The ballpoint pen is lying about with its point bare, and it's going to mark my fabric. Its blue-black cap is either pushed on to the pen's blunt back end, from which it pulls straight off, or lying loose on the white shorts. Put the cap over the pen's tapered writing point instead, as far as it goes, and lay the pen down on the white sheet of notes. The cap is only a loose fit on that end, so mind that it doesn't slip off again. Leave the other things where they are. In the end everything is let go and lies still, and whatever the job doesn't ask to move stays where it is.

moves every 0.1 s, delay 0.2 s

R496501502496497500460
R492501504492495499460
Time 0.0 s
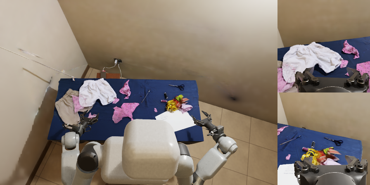C569 R616784321470557577593499536090e586765197 L422788324523558578596497474089e419745179

R482504509483487496460e568462499
R472507513476481495468e619399493
R467512516475474492480
R462524511472469490491e616366566
R457526515477466489500e583397598
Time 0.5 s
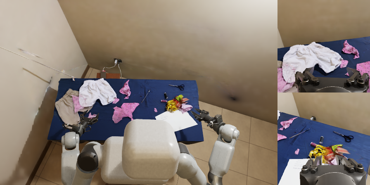C569 R606785327459575552584508554031e613742204 L422788324523558578596497474089e419745179

R453526520482464488500
R453525523490464489500
R455524526496463489500
R456525524501464488500
R456525523505465488500
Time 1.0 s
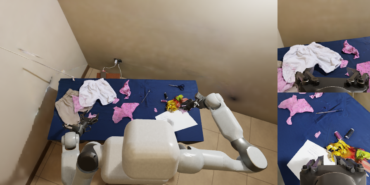C569 R583796337457590507541513590030e641701247 L422788324523558578596497474089e419745179

R455526520507466489500
R456526521508466488500
R456525521508466488500
R455524522509466488500
R454524523508467488500
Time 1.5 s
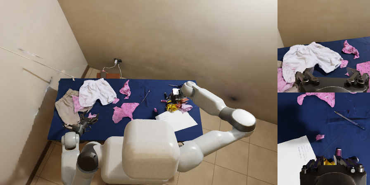C569 R562808350476597501483495598030e629687287 L422788324523558578596497474089e419745179

R451525523507467488500
R448527525505466488500
R446529525502465489500
R449528523499471492500
R452527521497477494500
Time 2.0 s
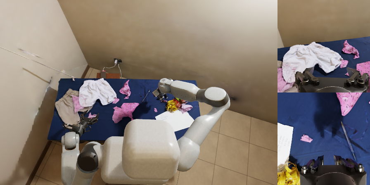C569 R539821363494600504429493570030e604687315 L422788324523558578596497474089e419745179

R466520515498488496500
R476513509499496499500
R490507503
R497503501
hold
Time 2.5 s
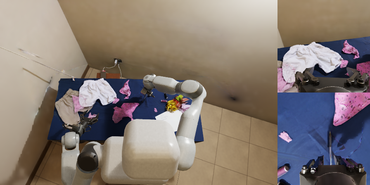C569 R524829369499600500416499554030e583693327 L422788324523558578596497474089e419745179

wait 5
R499502501
R499503502
R500504502
R500505502
R499505503
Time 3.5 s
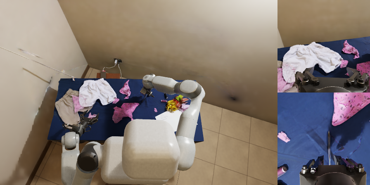C569 R524830369499600500416500554030e582695328 L422788324523558578596497474089e419745179

R499504503
R500504502
R500505502e503509499
R501506502e503510499
R501506501
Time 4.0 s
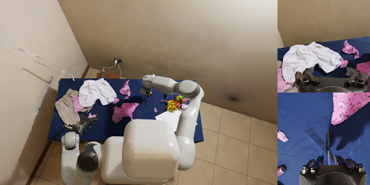C569 R524832370500600500415500553030e581697328 L422788324523558578596497474089e419745179

R502506502
R502505503
R501504502
R500503501
R500504501
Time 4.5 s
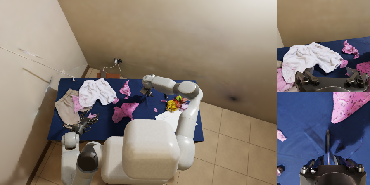C569 R524835371499600500416500554030e581700328 L422788324523558578596497474089e419745179

R501504502e502508499
R501505502e503509499
R501505501
R502504501
R502504502
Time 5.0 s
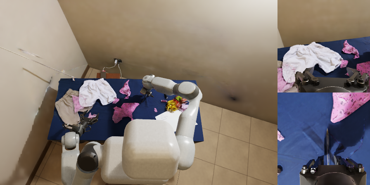C569 R524837371499600500416499554030e581702328 L422788324523558578596497474089e419745179

R502504502
R501504502
R500500500
R500500500
R500499500
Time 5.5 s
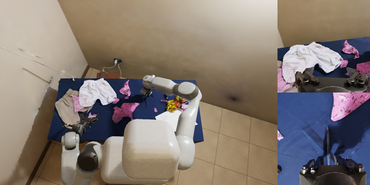C569 R525838372499600500416499554030e581703328 L422788324523558578596497474089e419745179

hold
R501500500500500500471
R501501500500500500471
R501500500500500500483 Le493493499
R500500500500500500495 Le493493499
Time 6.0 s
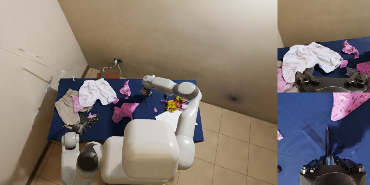C569 R525838372499600500416500554006e581703328 L422788324523558578596497474089e418745179

R500500500500500500495
R501500500500500500495
hold
hold
R500492500501499501495 L508499502500501499460
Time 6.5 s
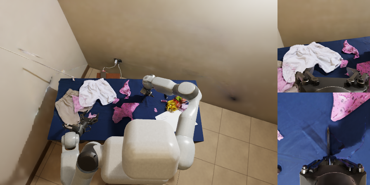C569 R525838372499600500416500554006e582702327 L422788324523558578596497474089e417744180

R500484500 L517499503500502498460
R500474500507491508495 L536496506500504495460
R498467499512484515495 L551495508500506493469e481501511
R503464490514483516495 L560492509500507493480e475502516
R504464487517483516495 L563493507499508493491
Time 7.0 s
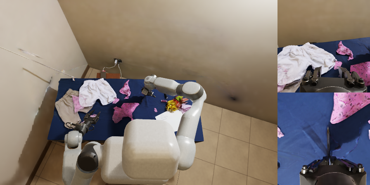C569 R522829372487599508410485541006e592697323 L434787327530556577595491469037e415746183

R500467479518482516495e560492456 L565491508500508492500
R501471475518483515495e555499453 L563491508500508492500e482518529
R499475471520484514495 L562491508500508492500e479518534
R499478470521485513495 L563492507499508493500
R497483464521486513495 L563493508499508492500
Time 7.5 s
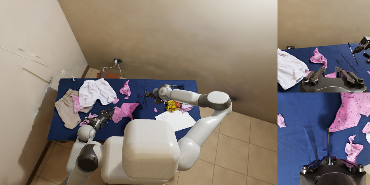C569 R520812364454583531412452497006e618693304 L466784331547552571588478457028e406753196

R497485465523488512495 L563494508499509492500
R497488462523489511495 L561498510499508493500e487522557
R496487462523489510495 L560499511499508494500e497524557
R498489467521492508495 L553502512499507494500
R499489472519494507495 L546505514499506494500
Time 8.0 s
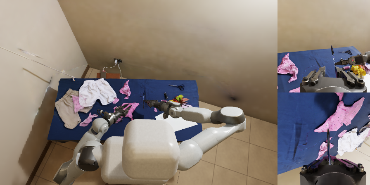C569 R516801348428551547430447451006e632698287 L498781337563545563577466447028e399764219

R499493480513496505495 L530507512499503497500e504511534
R500498487507498503495 L516507510e493501529
R501500495503499501495e504508489 L507505505
R501502497e504506490 L502503501
R502499501
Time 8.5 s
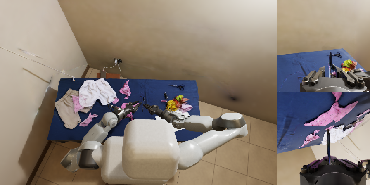C569 R515797339421534551439454436006e634703281 L512783342569542559573462443028e401771235

hold
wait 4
L503501503
L507502505
L511503507e495499521
Re503505492 L511505508e491496526
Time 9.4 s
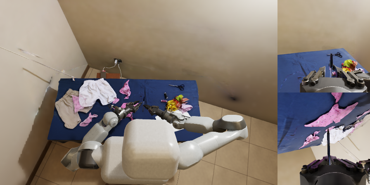C569 R516797340421534551438454436006e635704279 L513784343569542559573462443028e402771238

Re503506490 L510506508
L511506507
L508504505501501500500e494496519
L505502504e487491521
L501502502500501501472
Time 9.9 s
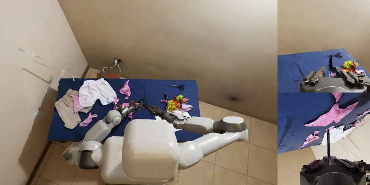C569 R516797340421534552438454436006e636705277 L518786346569542559573461443028e401772245

Re502504494 L502500500500500500472
Re502504494 L500500500500500501483
L500500500500500501490
L500500500500500500490
L500500500500500500490
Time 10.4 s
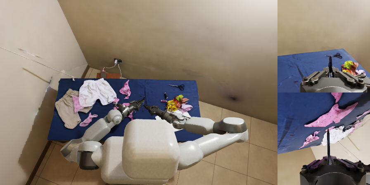C569 R516797339421534551438454436006e636706276 L518787347569543559573462443010e398770250

hold
hold
L500498502
L500495503
L501489508e491492520
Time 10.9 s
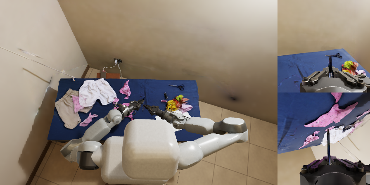C569 R516797340421534551438454436006e637706276 L518787347569543559573462443010e398769251

L501483511e489489527
R500502499 L501476515
R500502499e502504494 L501474516
R500501499497501502495e502505493 L501476516e497492525
R500500500494503504495 L502478513e492487527
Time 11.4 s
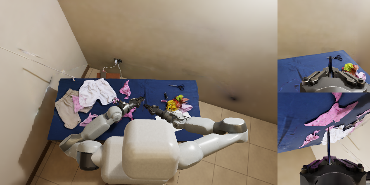C569 R516797340421534551438454436006e637707275 L518780352568544558573462443010e396767260

R500500501487506508495 L501488507
R500498501482508513495 L501493504
R499497501476511518495 L501497501e490487513
R500499501470514521495 Le486483515
R500499501468515522495
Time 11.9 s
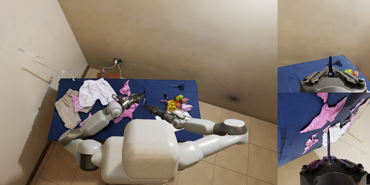C569 R516797339421534551443427462006e637708273 L519773356569542559573462443010e394764268

R500498501468515523495
R499496501468514524495 Le491487509
R500497501467515523495 Le489484512
R501498503467515523495
R499497501467515523495
